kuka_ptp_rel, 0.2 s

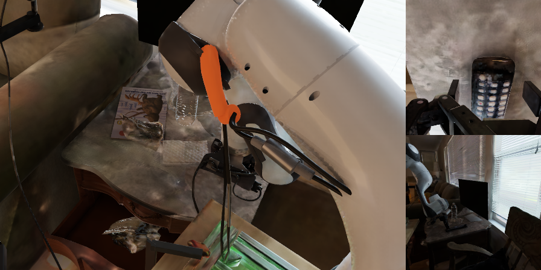R joints 82 69 -37 -122 -49 203 109, 353 -353 20, 5 -30 -95, 99 15 1, 73. Camera 118 309 875, 32 -60 -73, -82 -56 10

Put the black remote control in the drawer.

PTP_REL {A1 -0.38, A2 -0.43, A3 0.58, A4 -0.09, A5 0.49, A6 -0.80, A7 -0.65}
GRIP(32.9)
